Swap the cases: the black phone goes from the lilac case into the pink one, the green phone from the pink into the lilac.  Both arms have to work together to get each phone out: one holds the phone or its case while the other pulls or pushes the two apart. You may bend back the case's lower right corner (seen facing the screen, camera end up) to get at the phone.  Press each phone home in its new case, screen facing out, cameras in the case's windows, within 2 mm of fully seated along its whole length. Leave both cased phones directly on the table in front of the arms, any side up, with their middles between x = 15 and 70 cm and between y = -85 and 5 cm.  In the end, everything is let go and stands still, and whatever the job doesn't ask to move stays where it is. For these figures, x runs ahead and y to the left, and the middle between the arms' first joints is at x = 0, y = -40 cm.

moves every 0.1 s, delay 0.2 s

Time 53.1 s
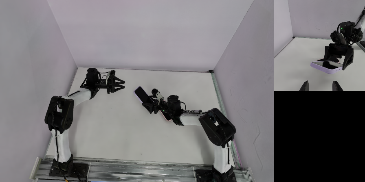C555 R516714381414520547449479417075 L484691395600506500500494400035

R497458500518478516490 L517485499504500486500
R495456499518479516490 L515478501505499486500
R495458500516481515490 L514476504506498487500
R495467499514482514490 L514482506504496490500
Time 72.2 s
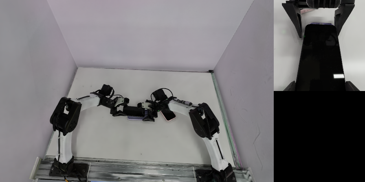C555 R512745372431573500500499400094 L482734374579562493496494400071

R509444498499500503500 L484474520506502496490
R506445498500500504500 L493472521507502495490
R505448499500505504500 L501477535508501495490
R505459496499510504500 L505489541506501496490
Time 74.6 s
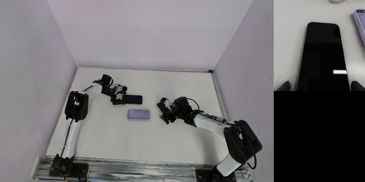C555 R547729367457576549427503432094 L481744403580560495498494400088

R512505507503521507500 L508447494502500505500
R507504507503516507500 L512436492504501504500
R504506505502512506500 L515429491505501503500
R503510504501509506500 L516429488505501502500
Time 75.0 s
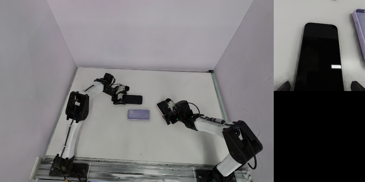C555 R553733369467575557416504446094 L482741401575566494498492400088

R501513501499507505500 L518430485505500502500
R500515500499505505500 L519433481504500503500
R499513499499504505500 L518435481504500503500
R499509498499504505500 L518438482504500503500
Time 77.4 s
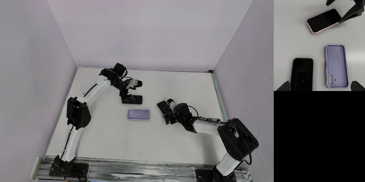C555 R555737370469572562410500456094 L499708387566575494497495400088

L501498501
L501507501
L500510502
L500512501
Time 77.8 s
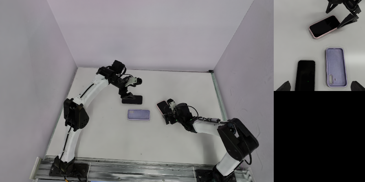C555 R555737370469572562410500456094 L499700387568573497497500400088

L500511501
L500511501
L500511501
L500510501
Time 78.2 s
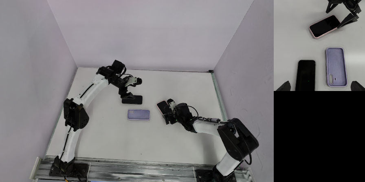C555 R555737370469572562410500456094 L498700387568574498496500400088

L500507501
L500503501
hold
hold
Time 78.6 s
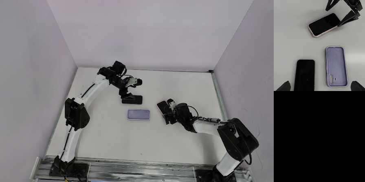C555 R555737370469572562410500456094 L499703387567574496496499400088

hold
R503505501
R505510501
R505510501
R503511502
R502510503
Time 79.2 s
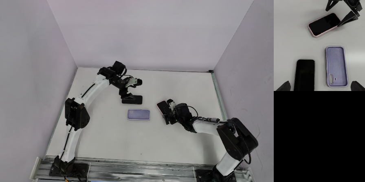C555 R555739370469572562411500455094 L499703387567574496496498400088

R501510503
R500510503
R500508503
R500508504
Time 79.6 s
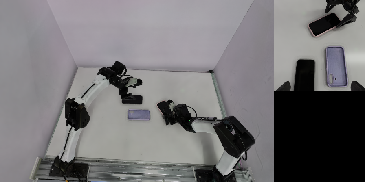C555 R555741371470573561411501455094 L499703387567574496496498400088

R500506503
R500504503
R500501502
R501499502
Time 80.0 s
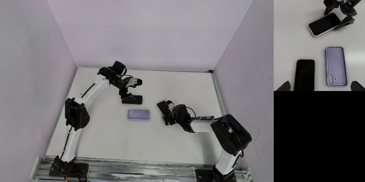C555 R555745371470573561411501455094 L499703387567574496496498400088

hold
hold
hold
hold
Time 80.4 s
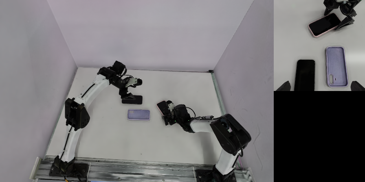C555 R554744372469573562411501455094 L499703387567574496496499400088

hold
R501502499
hold
hold
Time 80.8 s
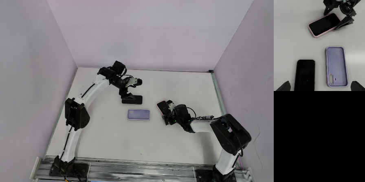C555 R555744372469572562411500455094 L499703387567574496496499400088

hold
R500501499499501499460
R500501499499501499460
R500501499499501500460
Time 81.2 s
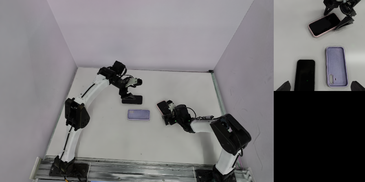C555 R555744372469572562411500455088 L499703387567574496496499400088

R500501500499501499460
R500493500500501499460 L498498500499500494460
R500486500500501499460 L496495500499500489460
R501473500 L493491499499500484460
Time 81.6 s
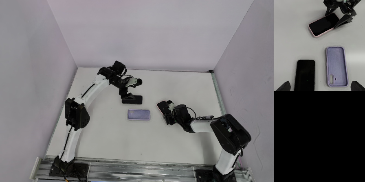C555 R555744372468572562411499455075 L499703387567574496496499400088

R502460501 L489479499501500480484
R499449502503496505490 L487461504504499476490
R493441507508490511490 L488451505506499474500
R483436513514485517490 L489451504505500474500
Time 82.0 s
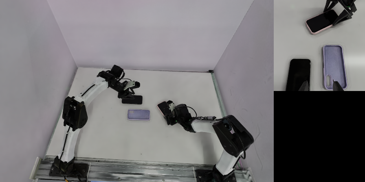C555 R555743370469574560411500455075 L497710386570571492496493400037

R477435516516481521490 L488458502504501475500
R468437516518478522490 L487463501502502475500
R462436516519476524490 L486465500502502476500
R457433517521476525490 L485464500502502476500
